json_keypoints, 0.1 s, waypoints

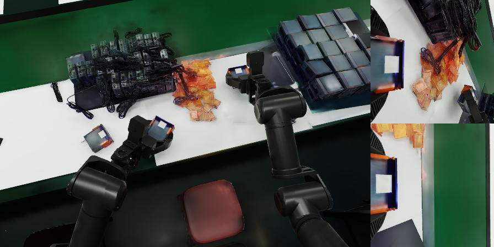R 732 -292 46, 79 -1 -62, -2 -100 0, 79. L 564 55 72, 57 -58 -59, -70 -71 2, 79. Camera 235 50 885, 37 -9 -92, -24 -97 0
{"right": {"points": [637.3, -290.2, 120.4, 732.6, -242.1, 46.4, 730.9, -341.3, 46.3]}, "left": {"points": [495.8, 124.9, 142.2, 529.1, 20.2, 73.0, 598.8, 90.7, 70.9]}}

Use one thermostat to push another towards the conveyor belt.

{"right": {"points": [637.6, -290.2, 119.8, 732.7, -250.9, 45.7, 731.3, -332.3, 45.6]}, "left": {"points": [478.4, 69.9, 132.4, 497.3, -31.5, 58.9, 564.5, 13.8, 58.4]}}
